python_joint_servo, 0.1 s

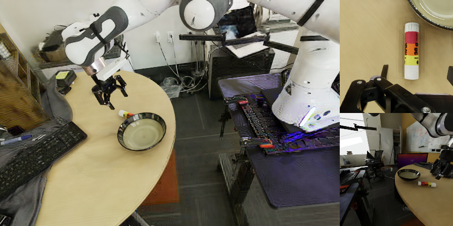R joints -15 68 -9 -54 13 102 9, 657 -216 86, -28 19 -94, 57 82 0, 88. Camera 432 450 634, 1 -71 -70, -99 9 -11
arm.servo_j([-0.266, 1.181, -0.156, -0.948, 0.226, 1.777, 0.154])
arm.gripper.move(0.088)

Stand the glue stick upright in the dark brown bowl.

arm.servo_j([-0.261, 1.195, -0.153, -0.972, 0.226, 1.815, 0.145])
arm.gripper.move(0.074)
